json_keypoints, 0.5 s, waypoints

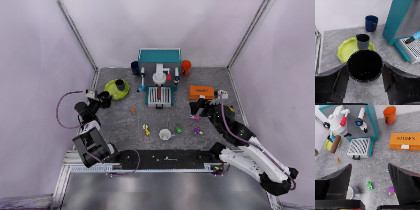R 217 -178 288, 93 27 -24, 19 -93 -31, 84. L 344 368 173, 95 -31 -6, -31 -95 6, 64. Camera -171 29 951, 50 1 -87, 0 -100 -1
{"right": {"points": [105.6, -210.1, 317.3, 207.5, -129.2, 304.1, 227.2, -226.1, 271.8]}, "left": {"points": [230.2, 405.5, 180.3, 331.0, 328.2, 175.7, 356.9, 407.9, 170.4]}}

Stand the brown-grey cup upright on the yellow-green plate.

{"right": {"points": [105.6, -210.0, 317.2, 207.4, -129.0, 303.9, 227.2, -225.9, 271.7]}, "left": {"points": [359.9, 462.0, 128.5, 456.2, 387.2, 129.0, 476.3, 425.7, 128.4]}}
